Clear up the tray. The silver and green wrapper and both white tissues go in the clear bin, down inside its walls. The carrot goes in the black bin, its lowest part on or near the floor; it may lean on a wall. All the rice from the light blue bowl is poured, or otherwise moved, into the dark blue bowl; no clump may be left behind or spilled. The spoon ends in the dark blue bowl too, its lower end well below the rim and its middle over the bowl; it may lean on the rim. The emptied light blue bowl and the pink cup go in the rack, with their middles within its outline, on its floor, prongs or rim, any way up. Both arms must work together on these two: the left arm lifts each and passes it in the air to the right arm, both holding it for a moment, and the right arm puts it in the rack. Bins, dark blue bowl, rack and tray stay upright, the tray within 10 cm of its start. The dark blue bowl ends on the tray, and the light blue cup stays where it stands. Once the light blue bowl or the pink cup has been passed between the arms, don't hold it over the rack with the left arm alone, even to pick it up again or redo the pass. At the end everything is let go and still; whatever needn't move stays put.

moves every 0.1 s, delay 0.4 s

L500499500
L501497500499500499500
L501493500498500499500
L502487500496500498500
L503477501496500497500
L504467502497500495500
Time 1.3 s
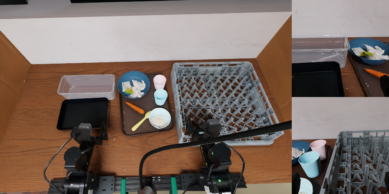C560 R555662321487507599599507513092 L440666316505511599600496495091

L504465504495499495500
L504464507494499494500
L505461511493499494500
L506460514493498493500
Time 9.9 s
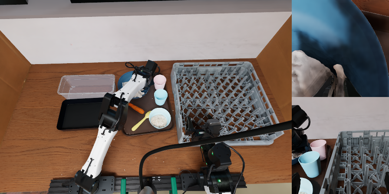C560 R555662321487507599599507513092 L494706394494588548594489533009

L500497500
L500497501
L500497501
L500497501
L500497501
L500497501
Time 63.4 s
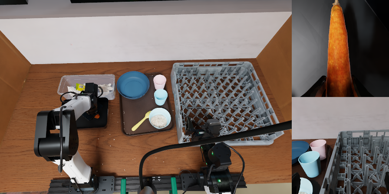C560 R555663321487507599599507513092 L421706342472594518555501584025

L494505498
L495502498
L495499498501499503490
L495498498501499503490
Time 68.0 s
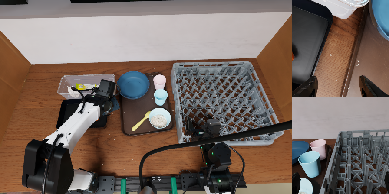C560 R555663321487507599599507513092 L454681342495590543592487538045

L548510497503528499500
L549515495502527499500
L550519495502527500500
L535519495500520501500
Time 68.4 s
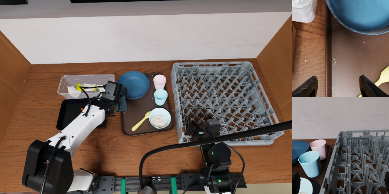C560 R555663321487507599599507513092 L466680344509586550598483511045

L533519494500520501500
L536518496501522500500
L541519495501525500500
L538518494501524500500
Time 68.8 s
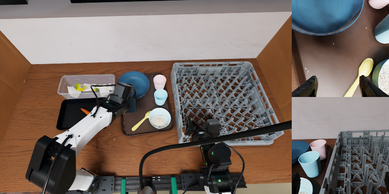C560 R555663321487507599599507513092 L481681345524582552597481485045

L534513497502521499500
L526507499502515499500
L523506500501513499500
L523504502502512499500
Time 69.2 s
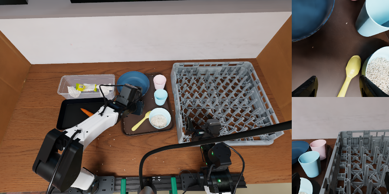C560 R555663321487507599599507513092 L490684344534581548592481467045

L524503503502512498500
L523502503502511498500
L522502503502510498500
L522502504503509498500
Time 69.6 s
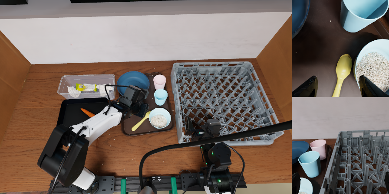C560 R555663321487507599599507513092 L495687343540581544587482455045

L521502504502509498500
L520502503502509499500
L517501503502507499500
L514501503501506499500
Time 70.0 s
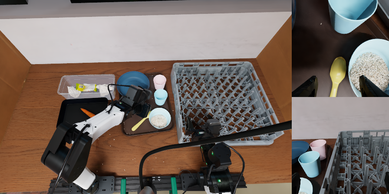C560 R555663321487507599599507513092 L499688343544580542583482448045

L512500504501504498500
L512501504501504498500
L511501504501503499500
L510502504500503499500
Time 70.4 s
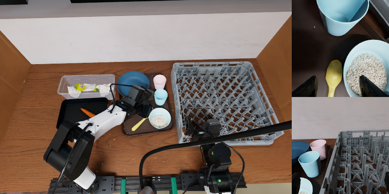C560 R555663321487507599599507513092 L501688343546579540581482444045

L509501502
L506500501
L504499501
L502499501
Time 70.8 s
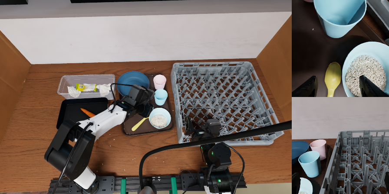C560 R555663321487507599599507513092 L503688343547579540580482443045

hold
hold
hold
hold
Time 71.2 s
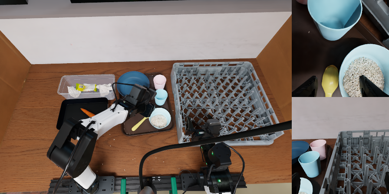C560 R555663321487507599599507513092 L504688344548579539579481441045

L503513500500500500483
L506523500500500500483
L505531497499500501492
L498528493497499503500
L494527491496498503500
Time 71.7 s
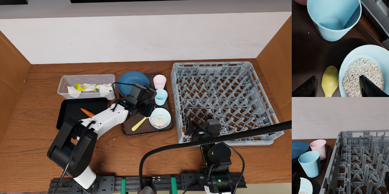C560 R555663321487507599599507513092 L505688344549578540578481441041

L495525493497498503500
L495527493496498503500
L493527492496498503500
L492523492496497503500
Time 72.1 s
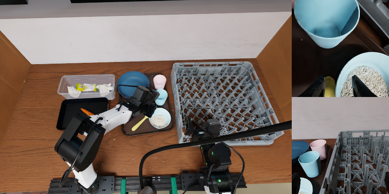C560 R555663321487507599599507513092 L509693346551576541577482439029

L493521492497497503500
L494521492497497503500
L493522492497497503500
L491521493496497503500
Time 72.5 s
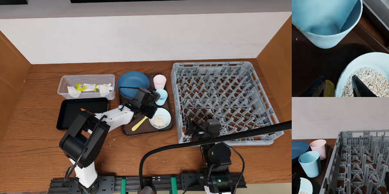C560 R555663321487507599599507513092 L510697346551576540576482438029

L490517493496497503500
L490514493497497503500
L490512494497497503500
L490512494497497503500
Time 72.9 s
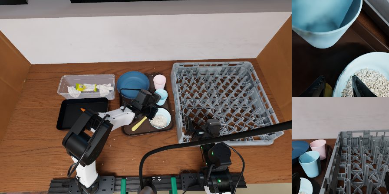C560 R555663321487507599599507513092 L511700346551576540576482437029

L490512493497497503500
L491510495497497502500
L494505498498497501500
L497502500
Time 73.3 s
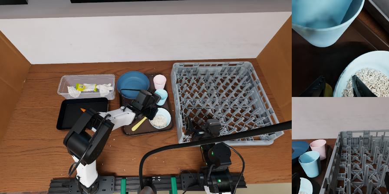C560 R555663321487507599599507513092 L511701346551576540576482438029

L498501500
hold
hold
hold
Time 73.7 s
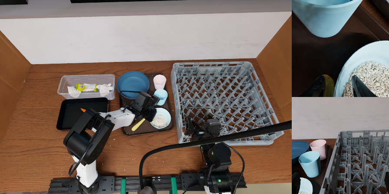C560 R555663321487507599599507513092 L509703344549578539578481440029

hold
L500500500500501500491
L500500500500501500491
L500500500500501500484
L501500499500501500487
L501500499500501500494
